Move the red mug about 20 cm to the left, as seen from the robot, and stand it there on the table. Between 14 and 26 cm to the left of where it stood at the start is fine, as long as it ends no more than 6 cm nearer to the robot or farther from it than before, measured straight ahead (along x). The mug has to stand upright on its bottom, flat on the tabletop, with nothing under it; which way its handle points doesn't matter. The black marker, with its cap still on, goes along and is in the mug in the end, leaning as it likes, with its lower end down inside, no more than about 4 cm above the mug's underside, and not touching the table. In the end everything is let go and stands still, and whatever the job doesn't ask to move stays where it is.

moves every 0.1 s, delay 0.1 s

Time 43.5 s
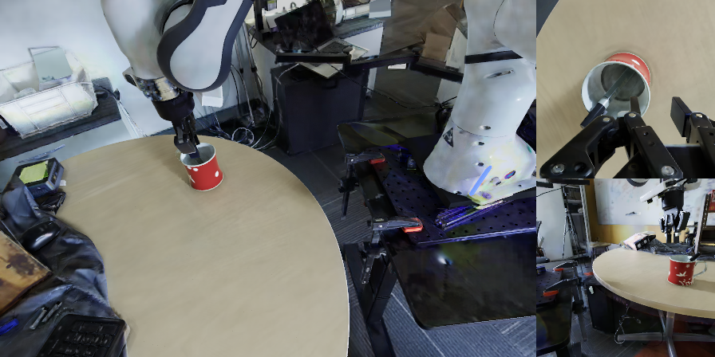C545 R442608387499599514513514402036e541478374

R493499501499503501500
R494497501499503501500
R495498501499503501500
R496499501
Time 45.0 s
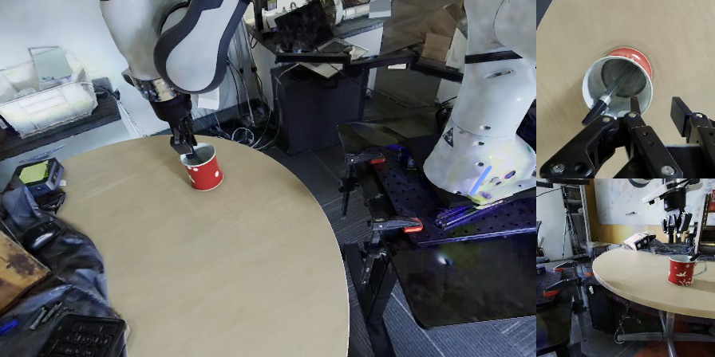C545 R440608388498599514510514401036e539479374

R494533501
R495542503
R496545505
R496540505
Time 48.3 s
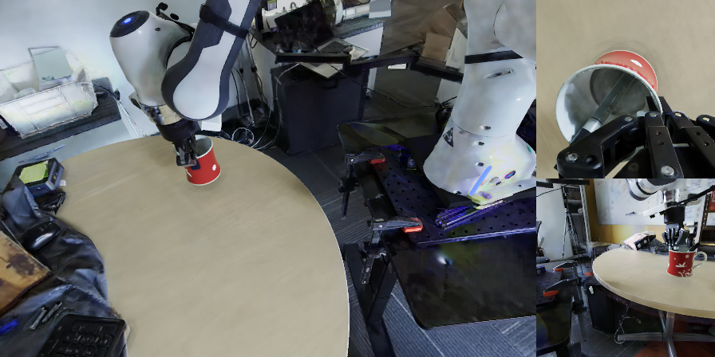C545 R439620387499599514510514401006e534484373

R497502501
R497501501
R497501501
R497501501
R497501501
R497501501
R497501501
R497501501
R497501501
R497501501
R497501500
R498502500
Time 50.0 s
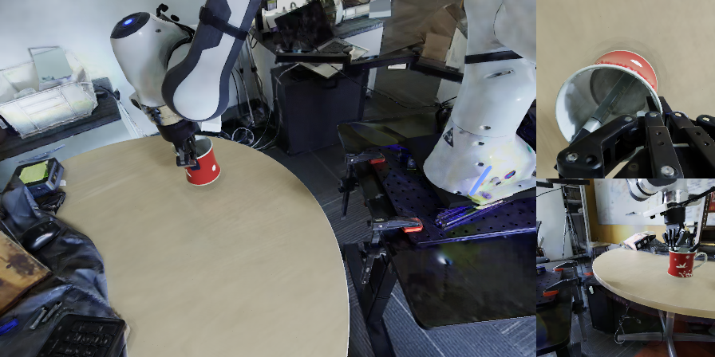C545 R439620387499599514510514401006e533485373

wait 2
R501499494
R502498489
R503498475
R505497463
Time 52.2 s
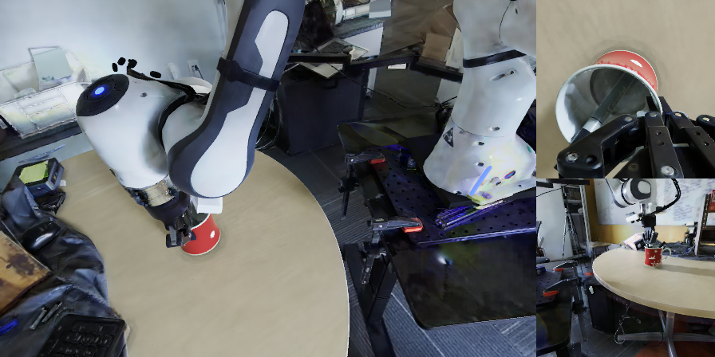C545 R444625339498599511510511401006e533487357

R500507502
R499505502
R499504502
R500504502
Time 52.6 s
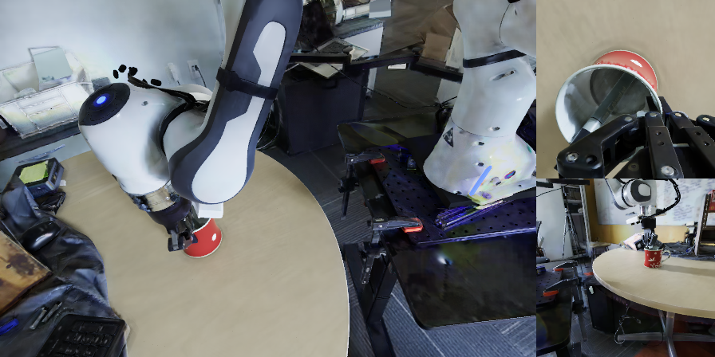C545 R444627339499599511510511401006e532488357

R500505502
R501505502502499501514
R501505502502499501514
R501505503502499500529
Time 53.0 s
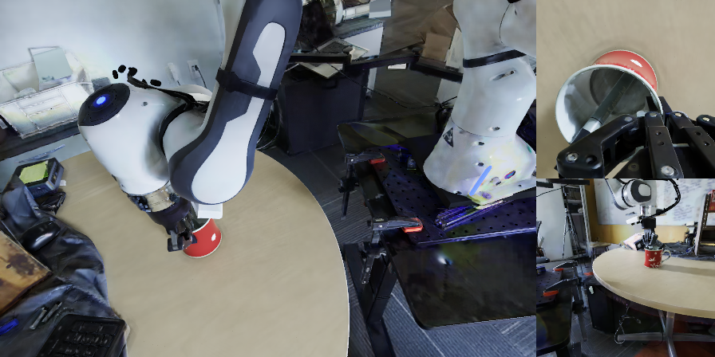C545 R443627339499599511510511401010e532488357

R503505503503500500521
R503499502503500500513
R503492501
R503473498
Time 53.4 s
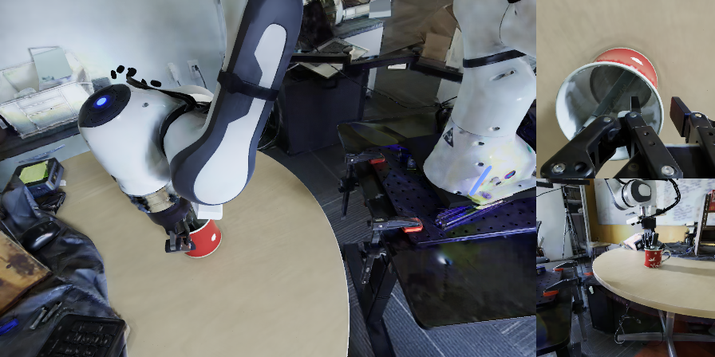C545 R443627339498599512510512401035e532488357

R504455497
R506441497
R509435497
R511445498
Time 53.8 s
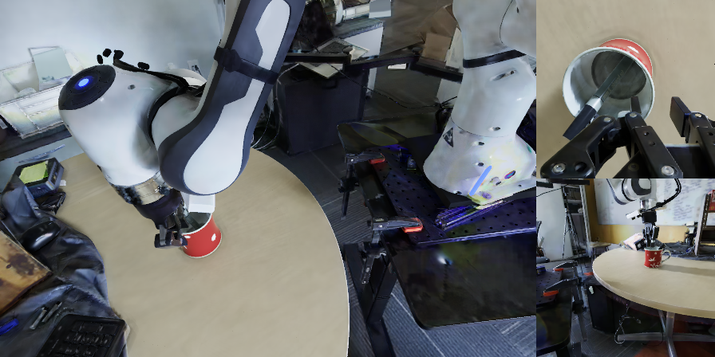C545 R441615337496599513510513401035e536484357

R513459498
R513478500501500497500
R513491501500500497500
R513498501500500496500
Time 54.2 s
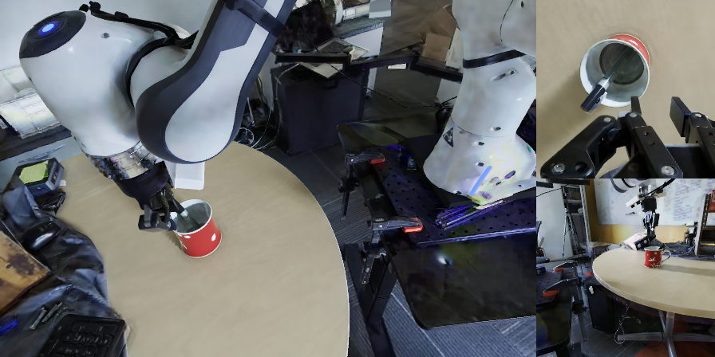C545 R441605336495599513510514401035e541480358

R512500501500500496500
R512500501500500497500
R511499501500500497500
R510499500
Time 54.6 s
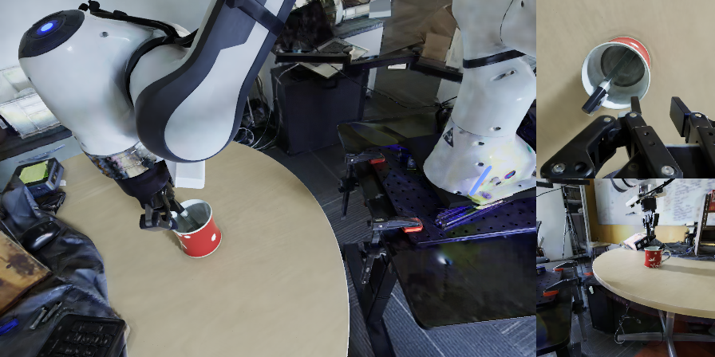C545 R442605336497599514510514402035e541479358

R508498499
R506498499
R505497499
R503498500
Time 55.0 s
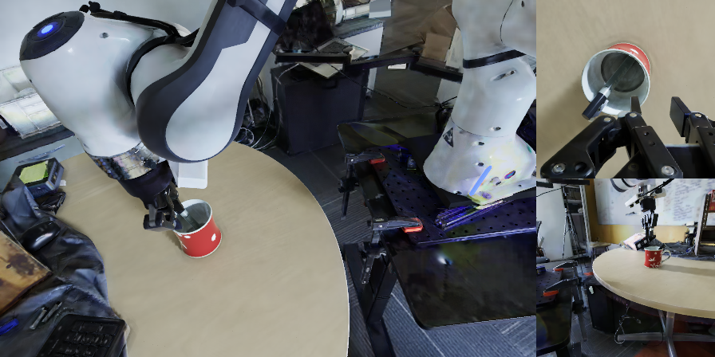C545 R444605336498599514510514402035e542479358

hold
hold
hold
hold
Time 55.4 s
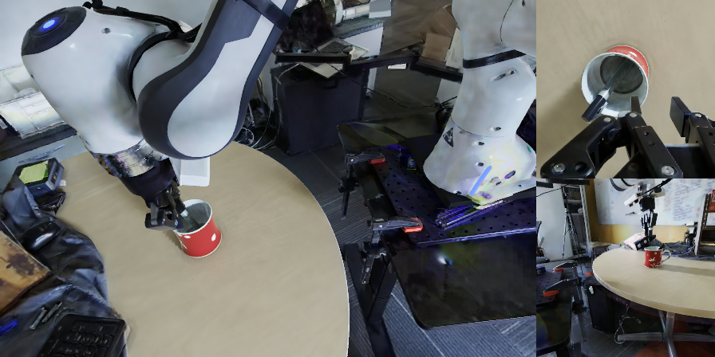C545 R444605336499599513510514401035e543478359

R498501501
R498501500
hold
hold
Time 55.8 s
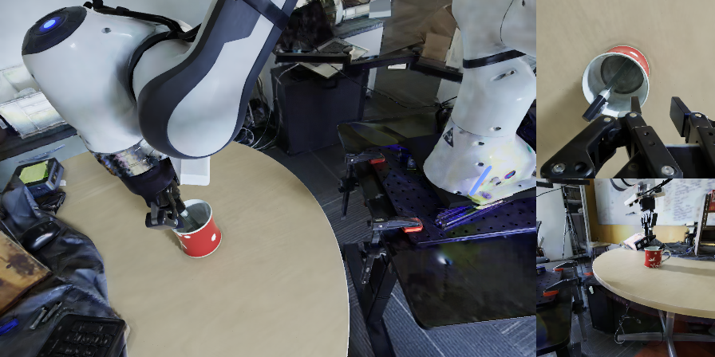C545 R444605336499599514511514402035e543478359

hold
hold
hold
hold
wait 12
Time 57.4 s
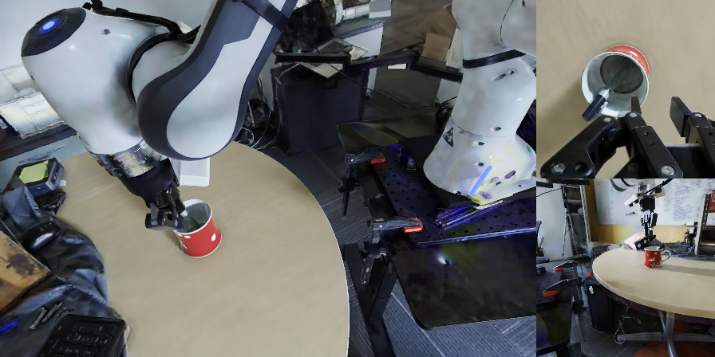C545 R444605336499599514511514402035e542479358

done
